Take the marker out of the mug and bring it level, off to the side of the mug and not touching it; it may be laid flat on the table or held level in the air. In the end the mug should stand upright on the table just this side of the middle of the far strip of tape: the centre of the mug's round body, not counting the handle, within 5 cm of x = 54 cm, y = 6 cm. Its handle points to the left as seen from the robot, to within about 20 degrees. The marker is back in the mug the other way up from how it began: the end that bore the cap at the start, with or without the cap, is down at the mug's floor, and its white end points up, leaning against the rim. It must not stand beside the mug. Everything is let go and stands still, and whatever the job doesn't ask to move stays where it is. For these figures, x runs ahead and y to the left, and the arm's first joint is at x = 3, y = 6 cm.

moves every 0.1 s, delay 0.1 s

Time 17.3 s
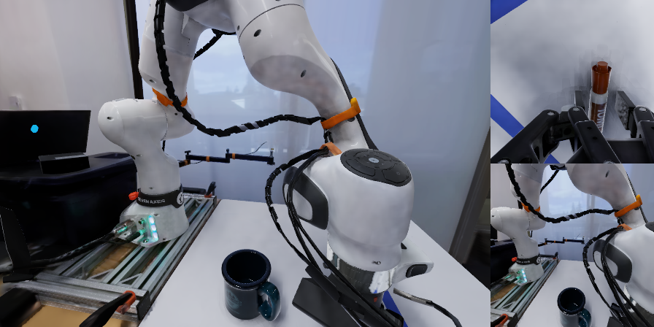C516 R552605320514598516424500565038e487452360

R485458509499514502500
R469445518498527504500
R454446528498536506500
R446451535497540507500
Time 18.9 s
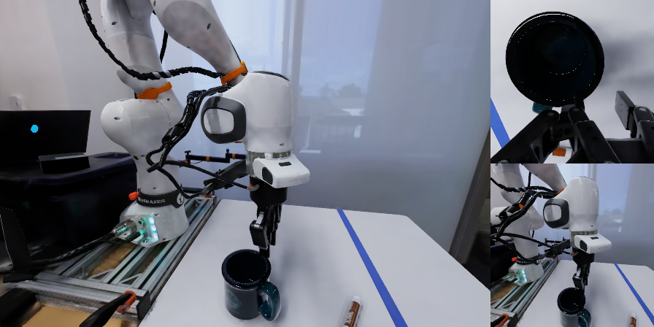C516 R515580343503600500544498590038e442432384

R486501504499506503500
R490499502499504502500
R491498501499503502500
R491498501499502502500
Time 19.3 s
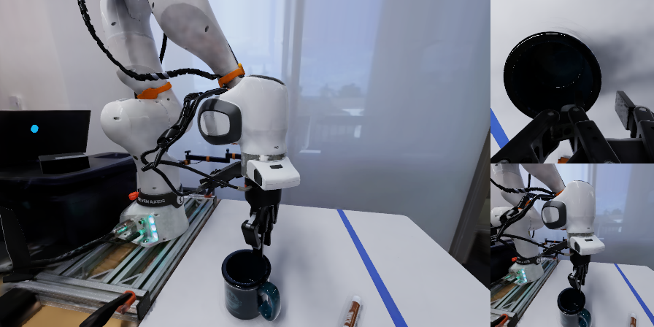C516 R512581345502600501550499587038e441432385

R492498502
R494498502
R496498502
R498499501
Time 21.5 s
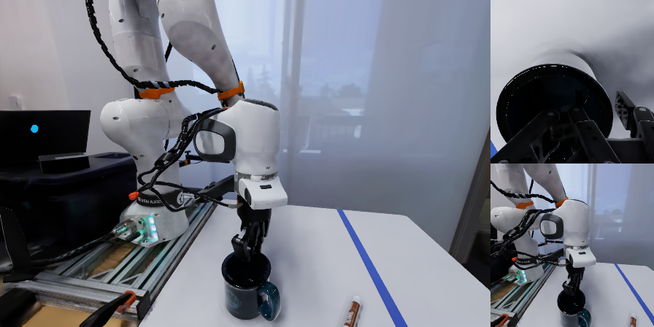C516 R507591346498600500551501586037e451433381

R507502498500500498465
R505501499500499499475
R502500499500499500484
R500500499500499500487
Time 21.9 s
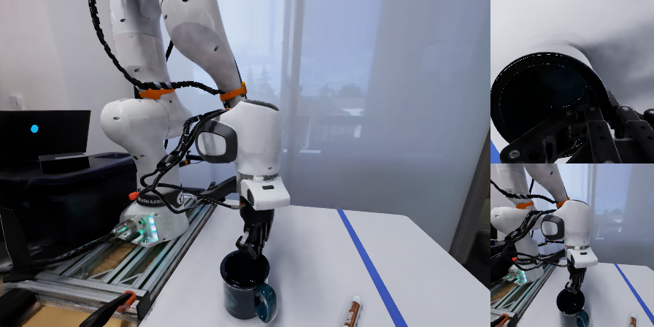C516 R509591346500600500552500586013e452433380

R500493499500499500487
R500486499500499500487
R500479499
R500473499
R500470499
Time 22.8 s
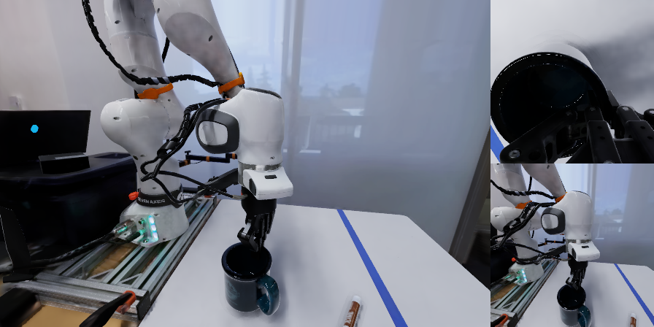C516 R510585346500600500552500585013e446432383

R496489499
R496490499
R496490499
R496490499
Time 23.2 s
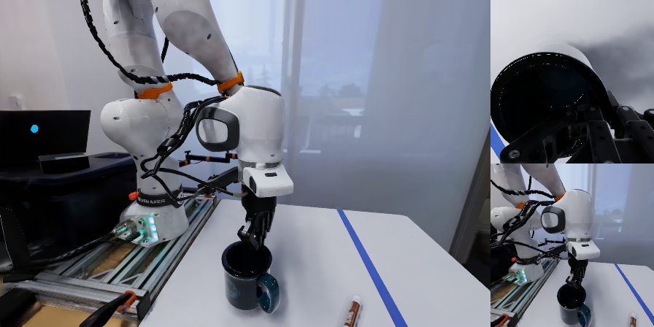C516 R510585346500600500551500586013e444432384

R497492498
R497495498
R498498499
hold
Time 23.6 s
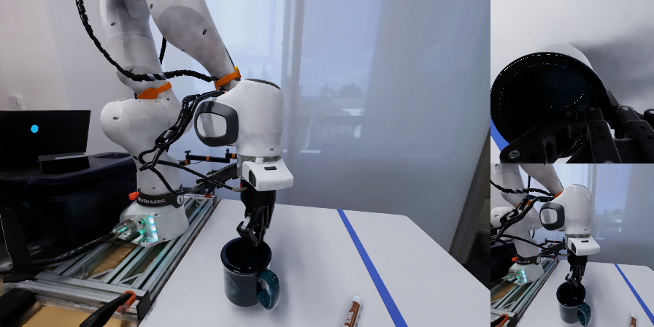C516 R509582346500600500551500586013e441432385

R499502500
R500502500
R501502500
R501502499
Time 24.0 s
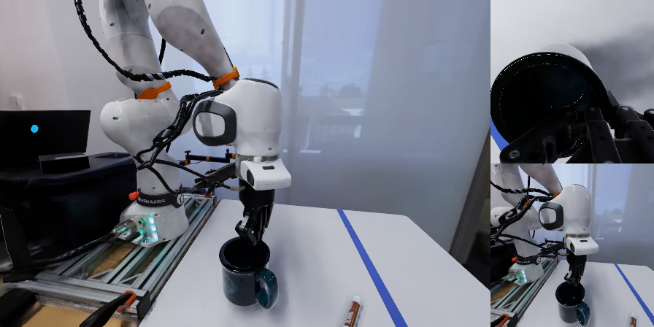C516 R509582346500600500551500586013e440432386

R501502499
R507502504500492500490
R512502510500484500490
R522502519500468500490
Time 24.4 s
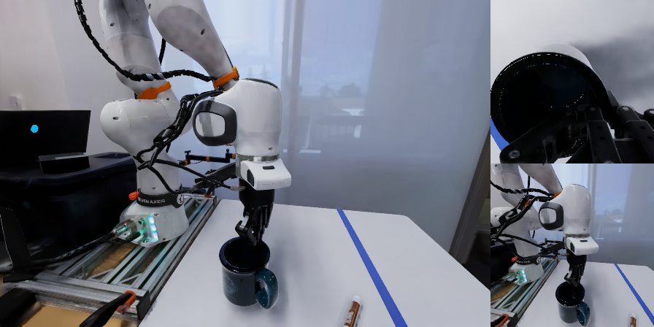C516 R509582346500600500549500587013e440432386

R531502526501456500490
R535501526501452500490
R535502523501453500490
R533503519501455500490
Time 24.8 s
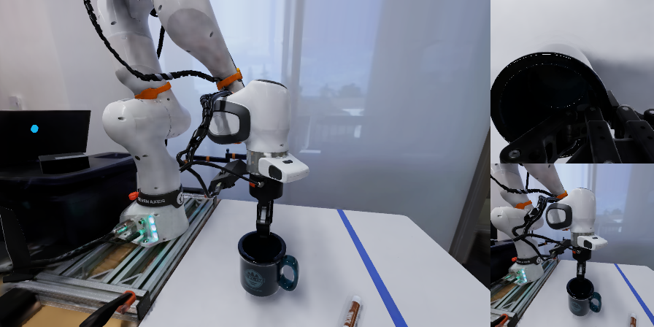C516 R515582353500600499512501599013e442432385

R531503516501456500490
R531503514501456500490
R532503513501457500490
R534503512501457500490
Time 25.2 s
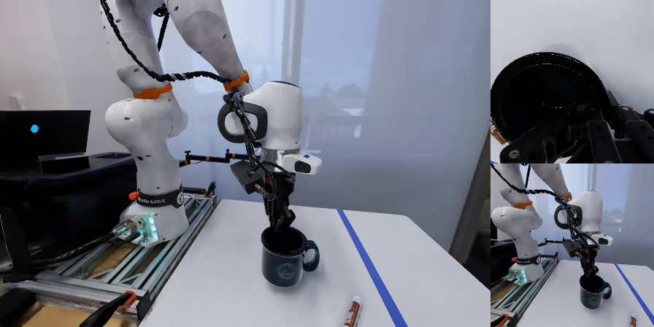C516 R523582358500600499469501595013e447432384

R535503511502457500490
R536503510502457500490
R537503509502457501490
R538503507502457501490
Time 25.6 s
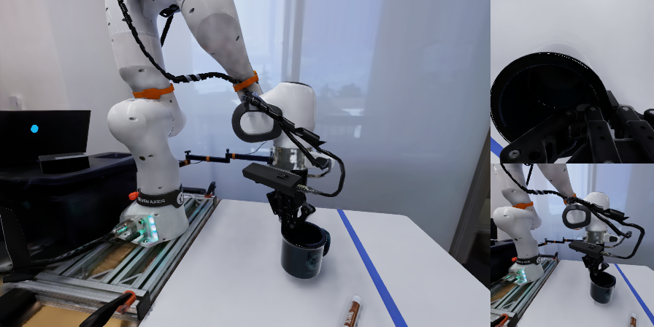C516 R531581361500600499432501573013e453433383

R539503507502457501490
R541504506502457501490
R542504506501457501490
R544504507502458500490
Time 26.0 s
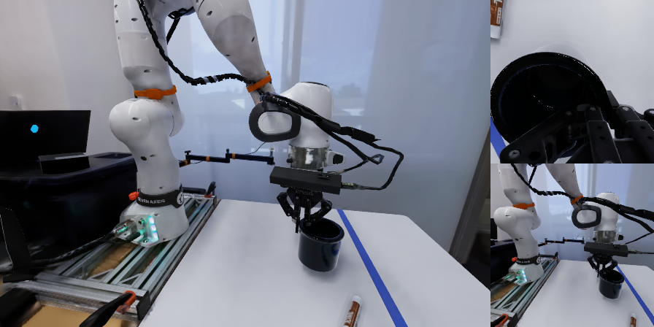C516 R542581362500600498406500534013e461435383

R545504508502459500490
R539511509502466501490
R533518509502473501490
R523523508502482501490
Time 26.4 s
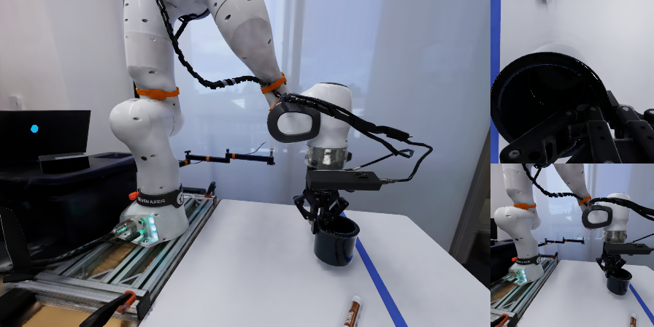C516 R550582362500600498400500502013e468437384

R516526507502489500490
R513522505502494499490
R512518505502496498490
R512512504502497497490
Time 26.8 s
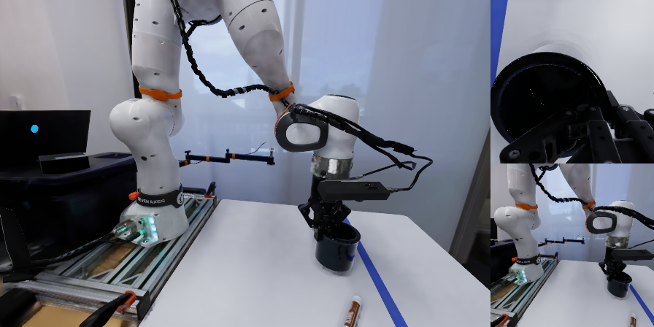C516 R552588363497600498400497492013e475439383

R511509504502498497490
R511507504502498497490
R510506504502498497490
R510506504502498497490
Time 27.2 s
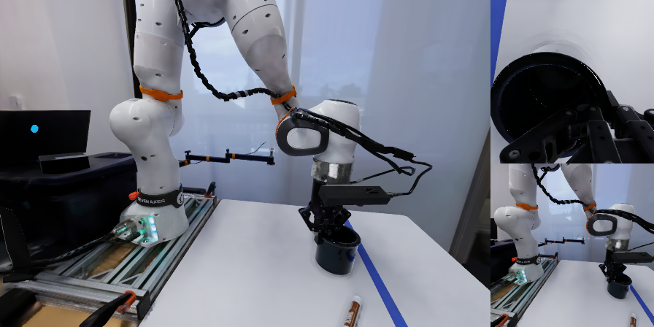C516 R553590363497600498400497491013e477440383

R509506504502498497490
R509506504502498497490
R509505505502498497490
R509505505502499497490
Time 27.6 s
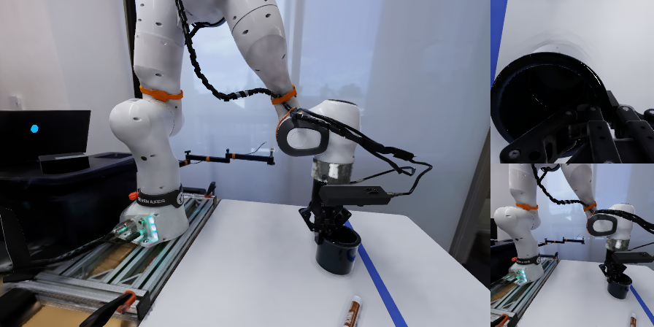C516 R553590363498600499400498491013e477441383

R507505504
R505504502
R502503501
R501503501
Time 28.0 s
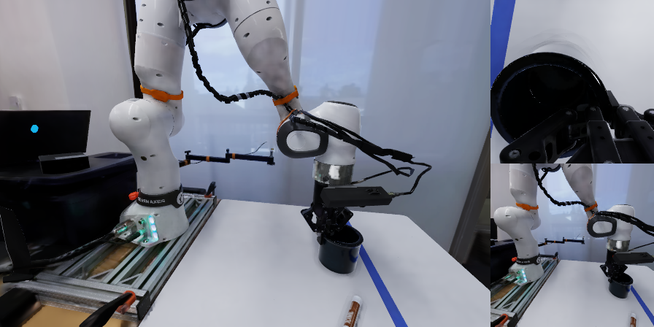C516 R555591364500600500400500490013e478441383

R500503501
R499502501
R499502500
R499502500
R499501500500499501522
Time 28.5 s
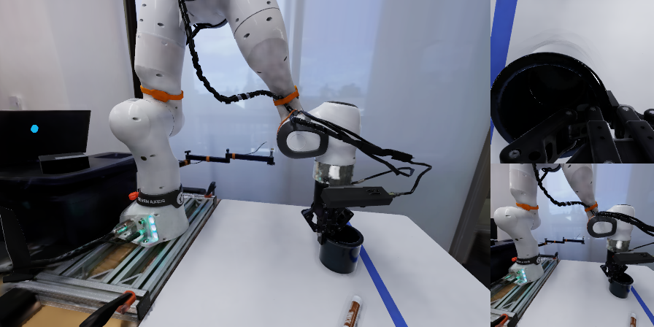C516 R556591364500600500400501490013e479441383

R499499500500499501522
R499498501500500501522
R499496500500500501513
R498484499500500501515
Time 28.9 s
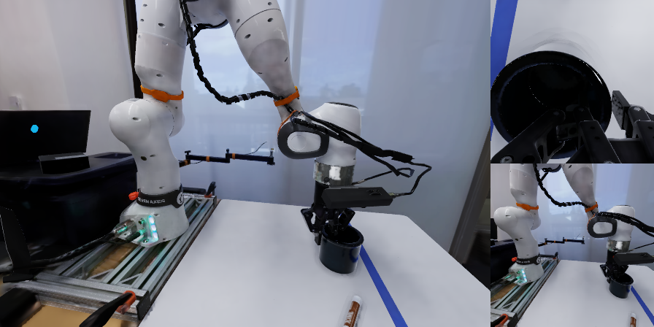C516 R556591364500600500401500489033e479441383

R497473499500500501511
R497455484497510501511
R495439469494520501500
R494455451491530502500
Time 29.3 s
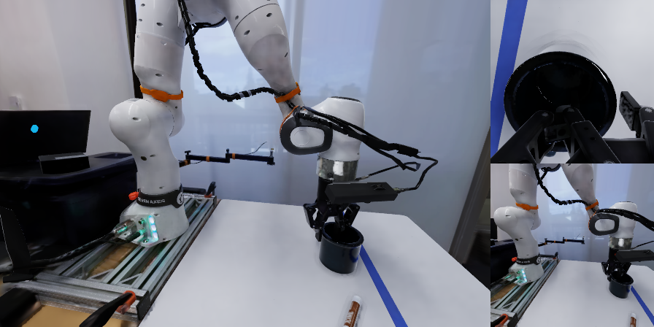C516 R558587363501600499400501493046e477440383

R492478442489535503500
R490509440489537504500
R492530440489538506500
R495542441489537507500
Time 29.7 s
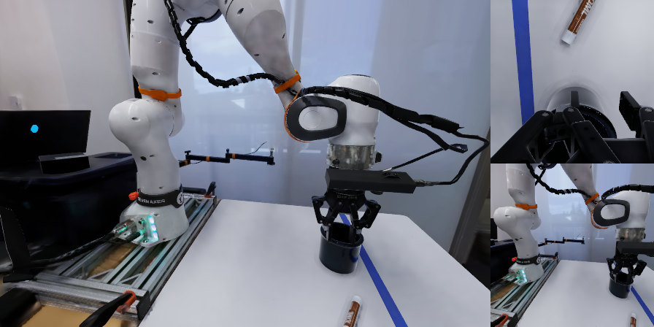C516 R557581346498600490404501529046e476440381

R500545441488536507500
R503539447489531507500
R504532454490526506500
R503518468492518505500
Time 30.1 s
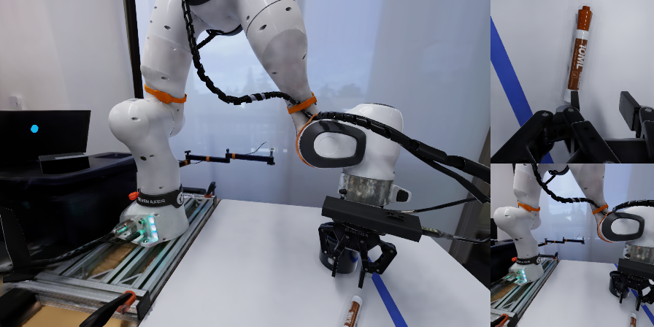C516 R557595332489598485418500557046e488447379

R501506479494512504500
R498497488496508503500
R496492492497505503500
R495490494497504503500
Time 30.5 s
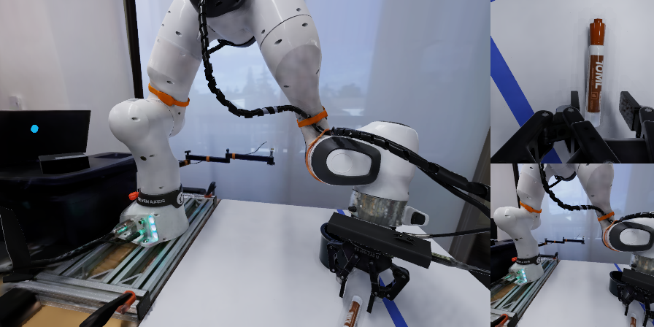C516 R559599328487598483422500563046e494452378

R494490494498504503500
R494491495498503502500
R495493497
R496494500
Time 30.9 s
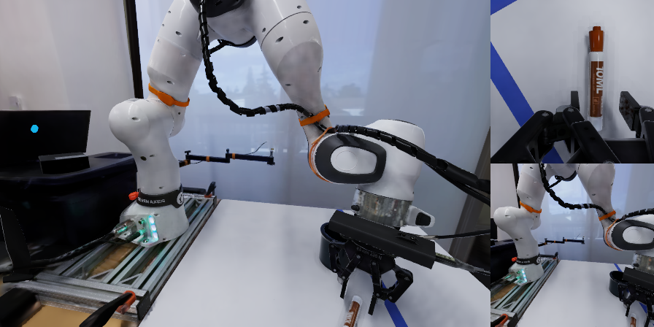C516 R558597326484597483424500565046e494452378

R498496502
R498498503
R498499502
R497500501
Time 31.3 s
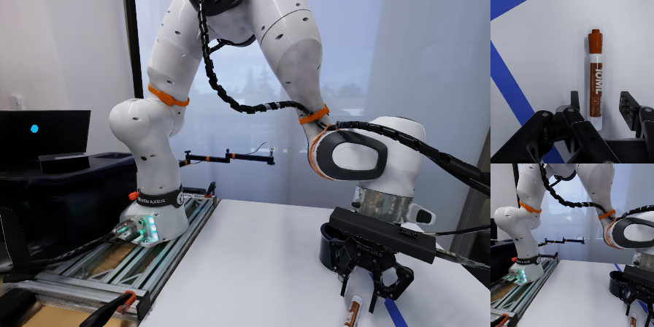C516 R558596326484597482425500566046e493452378

R497501501
hold
hold
hold
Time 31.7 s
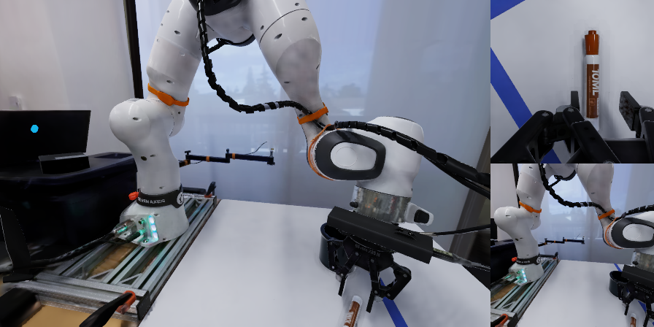C516 R557596326483597482425499566046e493451378

hold
hold
hold
hold
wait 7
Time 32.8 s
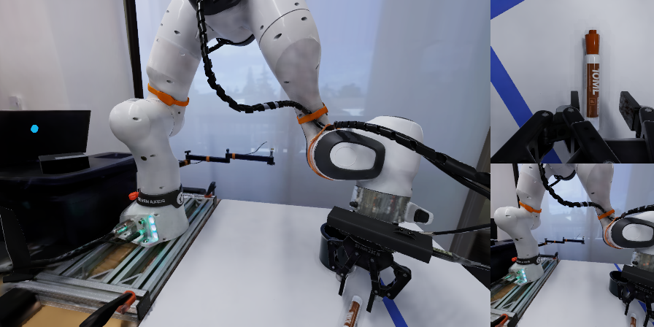C516 R557596326484597482425500566046e493451378

R501511499
R502522498
R502529498
R503534498
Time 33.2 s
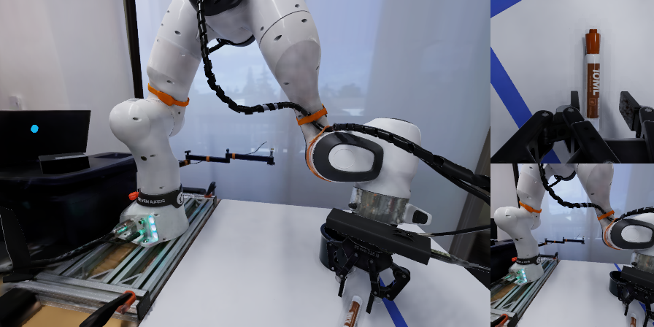C516 R557599326484597481424500565046e494452378

R503530499
R505524499
R507516498
R508510498
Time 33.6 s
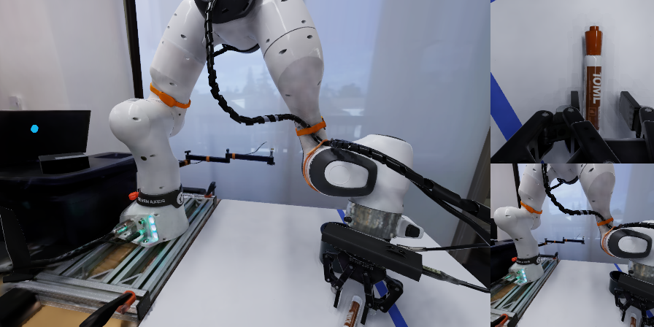C516 R556605326484597481423500564046e497455378

R508507498
R507506499
R507506499501503500460
R507505499501503500460
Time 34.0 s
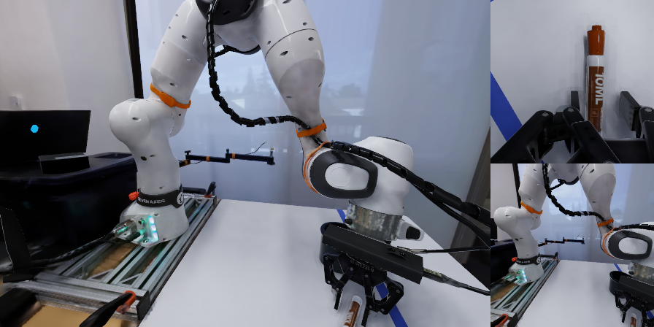C516 R556605326484597481423500564045e498456378

R506504499501502500460
R503503500501502500467
R501501501501502500476
R501501501501502500483
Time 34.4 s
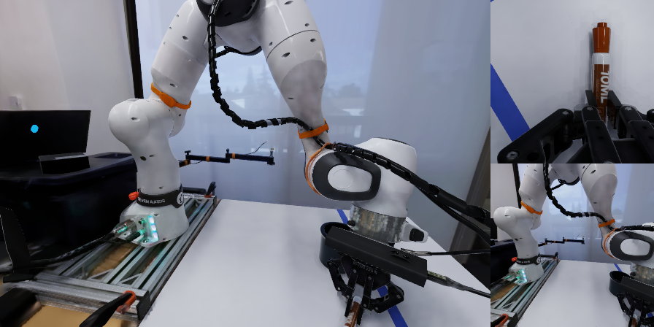C516 R558606326485597481424501565017e498456377

R501488502501502501483
R501475502501501501483
R500463502
R497453503
R495460503
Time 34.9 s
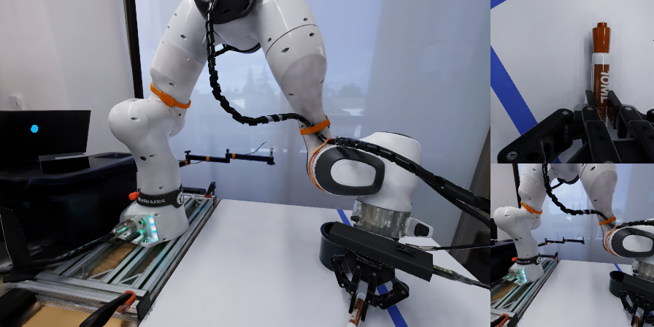C516 R559602325485597481424501565017e497455377

R492471502
R490484502
R488493502
R488496501500499503490
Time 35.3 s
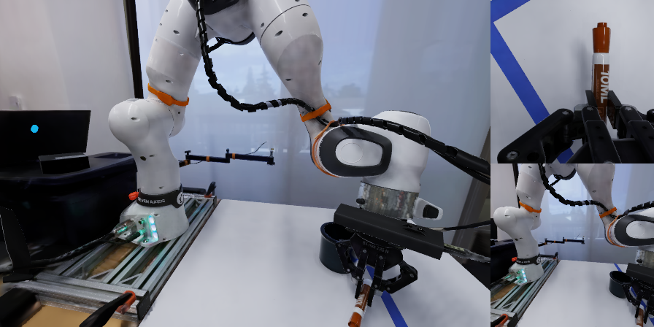C516 R561594326486597482425502566017e492451377

R489496501500499503490
R491495501
R494494500
R497495501
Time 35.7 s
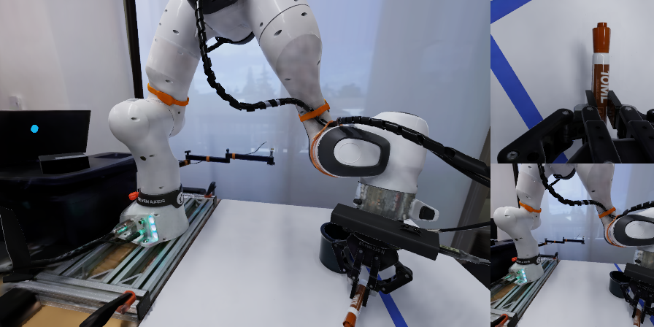C516 R558594326484597482425500566017e492451377

R499496501
hold
hold
hold
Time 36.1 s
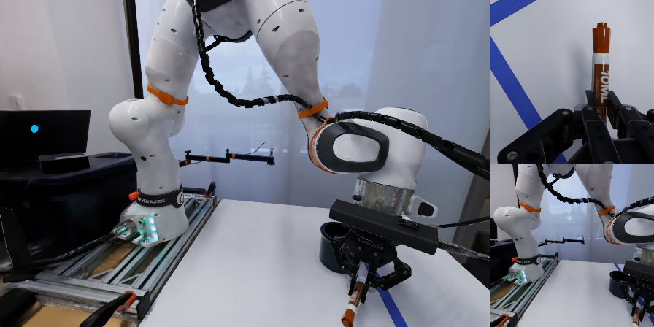C516 R558592326484597482425500566017e491450378

R500502499
R501502499
R501502499
R501502499
R501502499
R501502499
R501502499
R501502499
R501502499
R501502499
R502501499
R502501499
R502500499
R502500499
R505491510504499496490
R509483520508498492490
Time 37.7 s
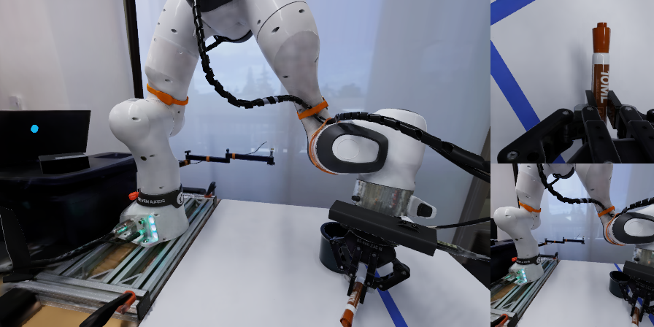C516 R557593326483597482425499566017e490449378

R515464542518496484490
R517447561527495478490
R514437566529494476490
R509434563528494476490
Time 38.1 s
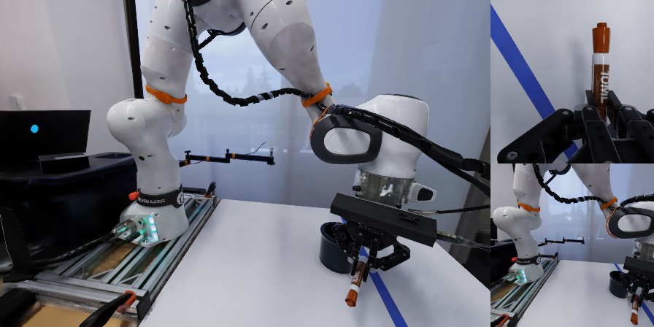C516 R564586337497600499422498563017e485446377

R506439561527494478490
R504447563527493480490
R505461564527493481490
R506472564528493481490
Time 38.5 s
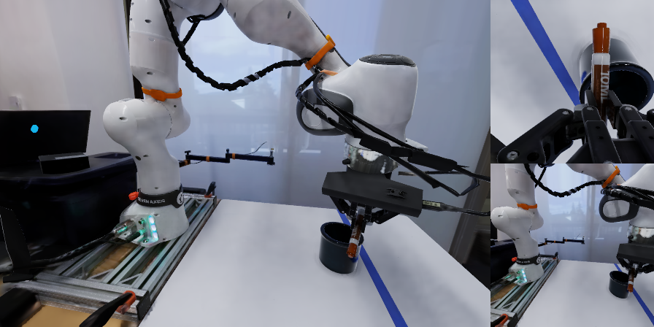C516 R570568356522593531418500557017e472439378

R505484555524493485490
R503491545520494487490
R501494529513496492490
R500496518509498495490
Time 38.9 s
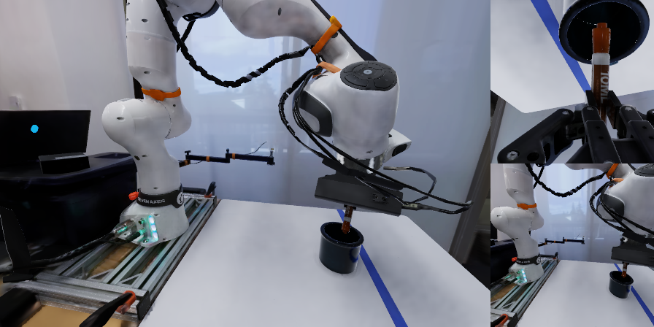C516 R572565369531581549415500553017e470438378

R499497510505499498490
R499497507504499498490
R499497507503499499490
R499497507503500499490
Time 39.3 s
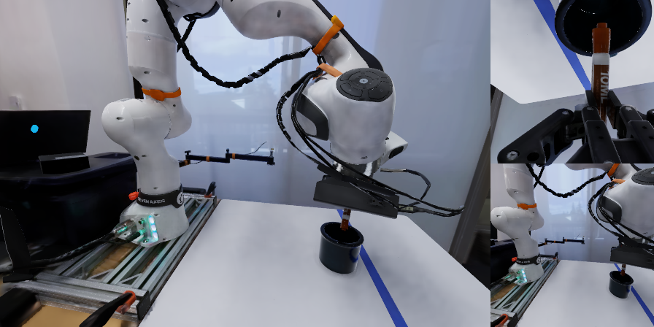C516 R572565371532579553415500552017e470438378

R499497505
R499498503
R498499501
R498499501
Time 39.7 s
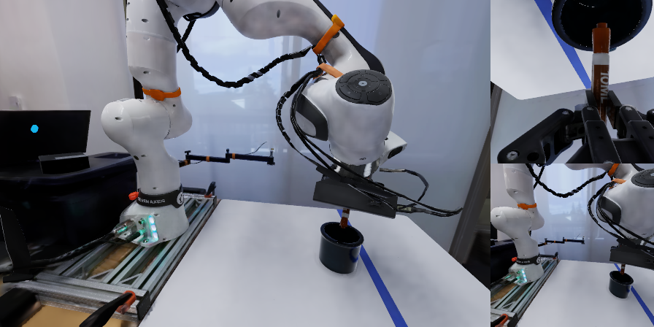C516 R573565373533577554415500552017e470438378

R498499500
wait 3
R498514498
R496531495
R496540494
